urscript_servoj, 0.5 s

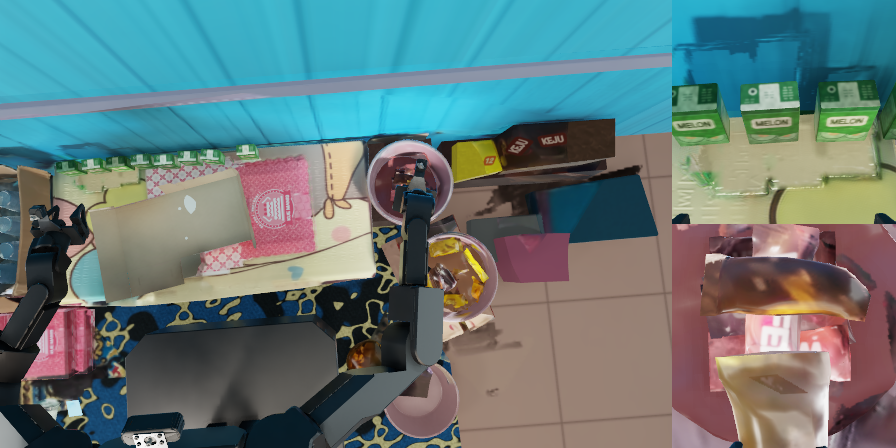R joints -41 49 34 -54 -58 -5 66, 517 -539 93, 30 -8 -95, -23 -97 1, 21. L joints 33 -50 -43 102 54 35 -40, 534 324 201, 82 0 -57, -1 -100 -1, 59. Camera 342 -328 1377, 9 0 -100, -8 -100 -1
servoj([-0.7186, 0.8608, 0.5971, -0.9446, -1.0078, -0.0835, 1.1507]) # right
rq_move(200) # right
servoj([0.5797, -0.8734, -0.7520, 1.7726, 0.9502, 0.6139, -0.6990]) # left
rq_move(104) # left

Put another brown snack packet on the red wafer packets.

servoj([-0.7689, 0.7208, 0.6267, -0.7632, -0.9564, -0.0986, 1.0302]) # right
rq_move(204) # right
rq_move(102) # left
